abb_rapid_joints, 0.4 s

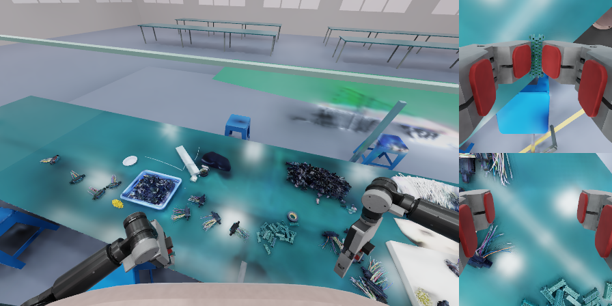R joints -71 47 -141 96 52 -94 10, 223 -528 150, -33 -7 -94, -45 89 9, 106. L joints -85 -93 142 -98 6 97 11, 265 266 62, 0 0 -100, -90 -43 0, 14. Torso joints 243. Base. Camera 80 -2 953, 71 -1 -70, 0 -100 2
T_ROB_R: MoveAbsJ [-70.6,46.5,-141.0,95.8,52.3,-94.3,10.0], vmax, fine, tool0;
T_ROB_R: g_MoveTo 106.0;
T_ROB_L: MoveAbsJ [-85.0,-93.4,142.5,-97.5,5.8,97.1,10.9], vmax, fine, tool0;
T_ROB_L: g_MoveTo 13.9;
Set_torso [242.5];
Set_base [0.0,0.0,0.0];

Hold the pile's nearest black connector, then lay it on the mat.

T_ROB_R: MoveAbsJ [-80.6,48.0,-130.3,77.5,43.4,-89.7,-2.1], vmax, fine, tool0;
T_ROB_R: g_MoveTo 105.8;
T_ROB_L: g_MoveTo 13.7;
